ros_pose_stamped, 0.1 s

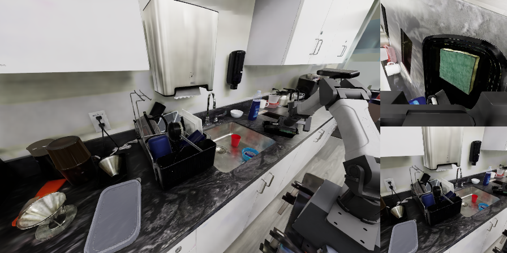R 403 -501 208, 34 -64 -69, -33 61 -72, 44. Camera 84 463 620, 75 -47 -47, -53 -84 -1
pose: {position: {x: 0.4033, y: -0.5008, z: 0.2076}, orientation: {x: -0.222, y: 0.893, z: -0.379, w: 0.094}}
gripper: {position: 0.0440}

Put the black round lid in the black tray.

pose: {position: {x: 0.4010, y: -0.4963, z: 0.2117}, orientation: {x: -0.223, y: 0.894, z: -0.378, w: 0.093}}
